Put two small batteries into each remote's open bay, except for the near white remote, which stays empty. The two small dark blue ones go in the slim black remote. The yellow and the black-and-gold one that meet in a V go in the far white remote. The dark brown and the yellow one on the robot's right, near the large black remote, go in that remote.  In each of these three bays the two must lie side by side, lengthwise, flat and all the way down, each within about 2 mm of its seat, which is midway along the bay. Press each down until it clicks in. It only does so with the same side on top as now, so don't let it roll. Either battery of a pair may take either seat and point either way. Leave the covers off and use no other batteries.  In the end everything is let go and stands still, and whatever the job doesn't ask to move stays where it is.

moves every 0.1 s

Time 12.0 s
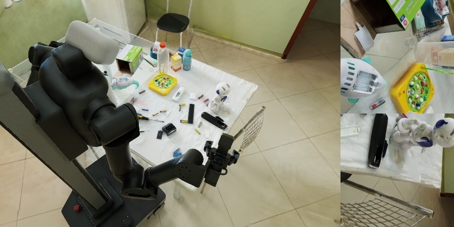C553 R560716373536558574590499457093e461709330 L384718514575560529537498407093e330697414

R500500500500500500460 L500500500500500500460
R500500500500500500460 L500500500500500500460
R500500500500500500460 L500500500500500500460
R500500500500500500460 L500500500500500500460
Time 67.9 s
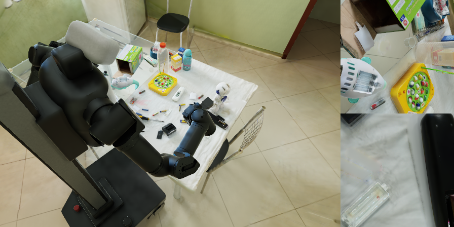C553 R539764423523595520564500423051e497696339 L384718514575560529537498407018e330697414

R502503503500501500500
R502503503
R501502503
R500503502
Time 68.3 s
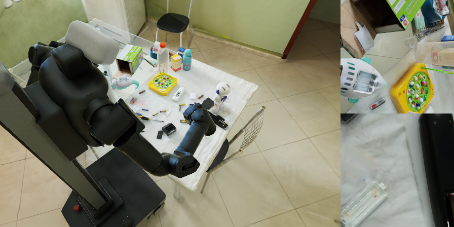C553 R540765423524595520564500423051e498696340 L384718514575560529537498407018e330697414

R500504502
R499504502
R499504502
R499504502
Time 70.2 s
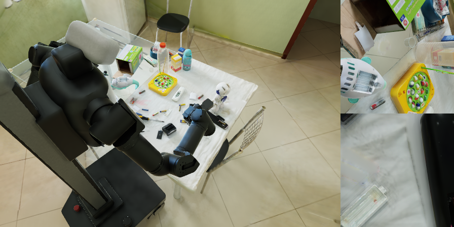C553 R540768424524595520564500423051e497696340 L384718514575560529537498407018e330697414

hold
R500500499500500500460
R500500499500500500460
R500499500500500500460
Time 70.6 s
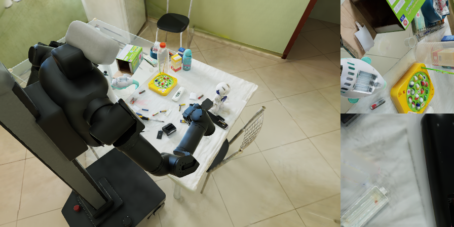C553 R539768424523595520564501423042e497696340 L384718514575560529537498407018e330697414

R501499499500500500460
R500498499500500500460
R501498499
R501494499
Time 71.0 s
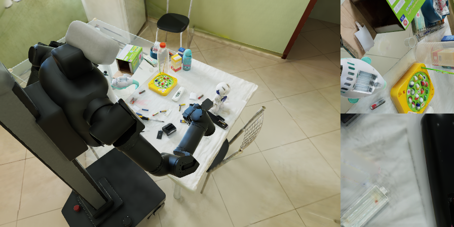C553 R539767424523595520564501423042e497696340 L384718514575560529537498407018e330697414

R501489499
R506483501
R511480503500499499490
R524476507500498499490
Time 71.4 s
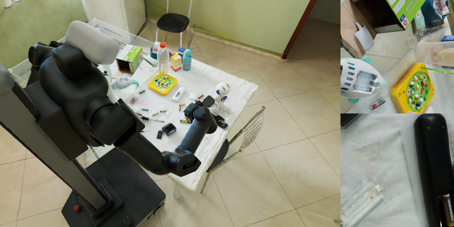C553 R541761424523595520565500424042e500694341 L384718514575560529537498407018e330697414

R532474510501496500490
R524481507e521481506
R511492502e511490499
hold
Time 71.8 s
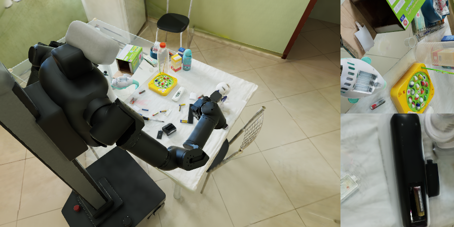C553 R549756426522595521567501425042e506689344 L384718514575560529537498407018e330697414

hold
hold
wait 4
R501500501e501499501
R503503505e503497505
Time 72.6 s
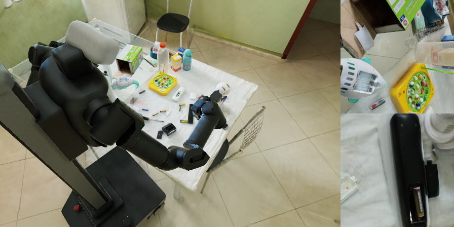C553 R549756427522595522567501426042e506689344 L384718514575560529537498407018e330697414

R507506510501499501490e506494509
R511508513501498502490e508491513
R515507515501497501490e510488517
R517507516501497501490e511486518
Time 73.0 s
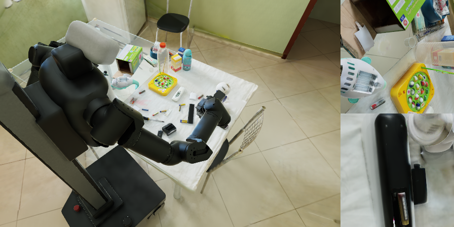C553 R553759432520595524568504427042e509685349 L384718514575560529537498407018e330697414

R521507514501497501490e512483519
R525505511501497500490e512481520
R527501507500497499490e511480519
R527499504499497499490e510479519
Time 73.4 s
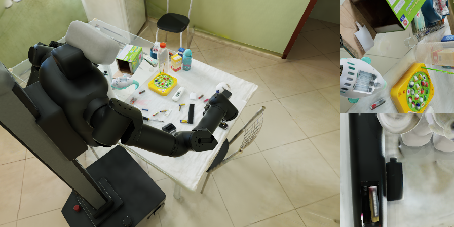C553 R562761436518595526572506431042e513678356 L384718514575560529537498407018e330697414

R528496501e509479518
R526494498499498499490e508481515
R523494497e506484512
R517495497e504487510
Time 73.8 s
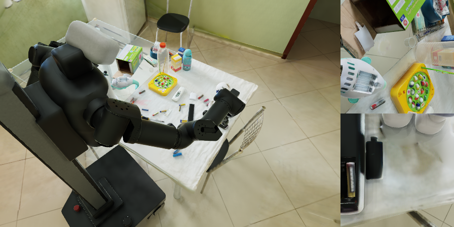C553 R573760435517595526574505433042e517670362 L384718514575560529537498407018e330697414

R510496498499499500490e502492506
R504498499e501497503
hold
hold
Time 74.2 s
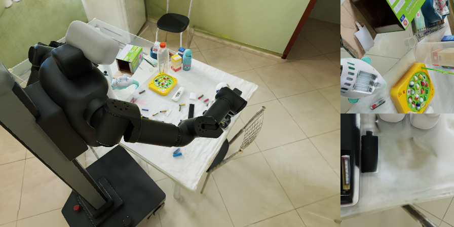C553 R575759435517595526574504433042e517668364 L384718514575560529537498407018e330697414

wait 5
R501502501
R503504503499501499490
R502503503
R502502503
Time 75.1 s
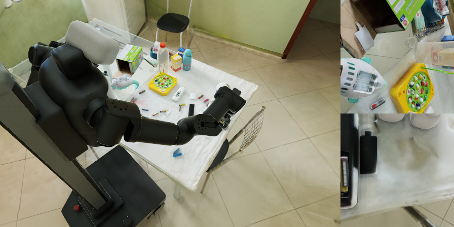C553 R575760436518595524574503433042e517668366 L384718514575560529537498407018e330697414

R503503502500501499490
R502503503
R501503502
R502504501
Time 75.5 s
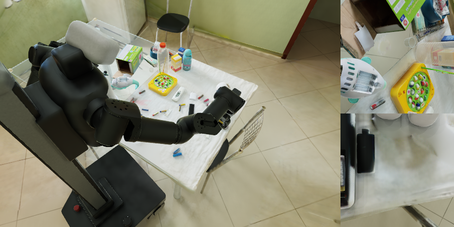C553 R576761436519595524573503432042e516668368 L384718514575560529537498407018e330697414

R502504501
R501504501
R501504500
R500504500
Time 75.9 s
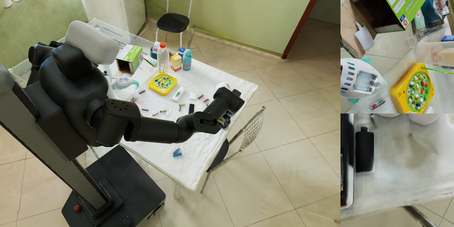C553 R576763437519595524573503432042e516668369 L384718514575560529537498407018e330697414

R500504501
R500505500
R499504500
R499503499
